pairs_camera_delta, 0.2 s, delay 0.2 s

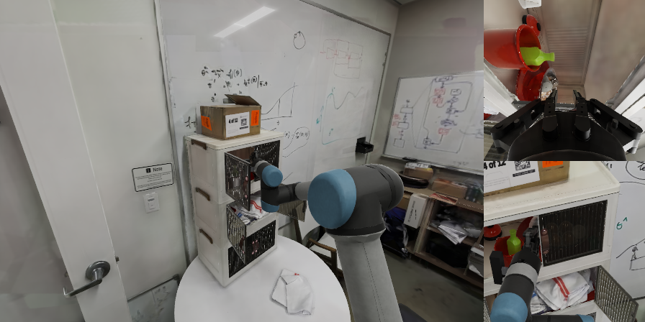R 53 2 1012, -23 -21 95, -4 -97 -22, 34. Camera 1009, -1 -95 -31

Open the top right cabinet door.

position x=+7 y=+1 z=-2 rotation rx=+0.0 ry=+0.9 rz=+0.3 grip=-1
